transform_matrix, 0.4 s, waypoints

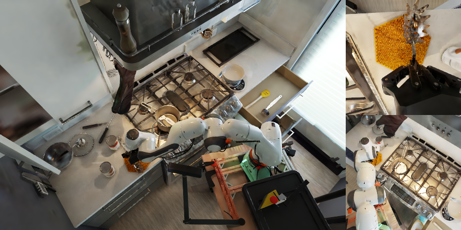R 235 792 39, 1 19 -98, -32 93 18, 10. Camera -321 627 1531, 47 -11 -88, -24 -97 0
matrix: -0.947 -0.320 0.012 0.235 -0.312 0.931 0.189 0.792 -0.071 0.175 -0.982 0.039; gripper: 0.010

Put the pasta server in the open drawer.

matrix: -0.945 -0.328 0.020 0.267 -0.317 0.927 0.201 0.723 -0.084 0.184 -0.979 0.169; gripper: 0.000
